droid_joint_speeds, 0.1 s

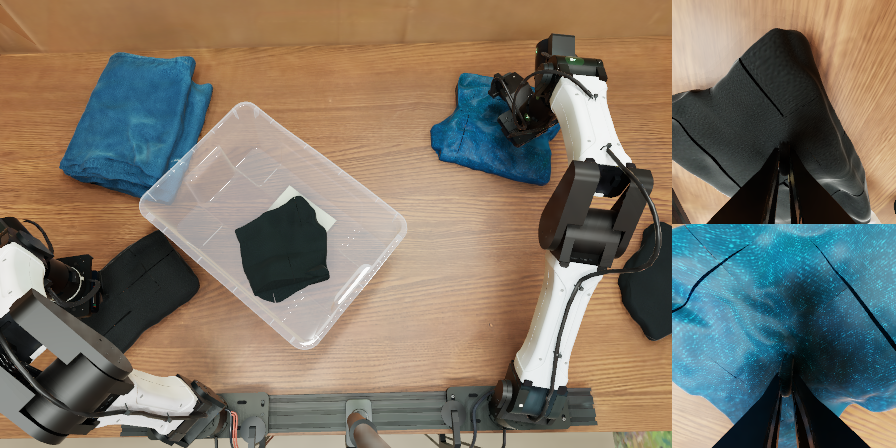R joints -9 140 122 -64 -2 -38, 508 -327 39, 15 1 -99, 48 -88 6, 9. L joints 46 99 61 -53 0 -52, 201 458 44, -1 -2 -100, 99 13 -2, 9. Camera 30 35 898, 33 -1 -94, -3 -100 0

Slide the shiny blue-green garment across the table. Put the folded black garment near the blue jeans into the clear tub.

[0.00, 0.06, 0.33, -0.27, -0.01, 0.00, 1.00, -0.02, -0.10, 0.43, -0.55, -0.02, -0.02, 1.00]
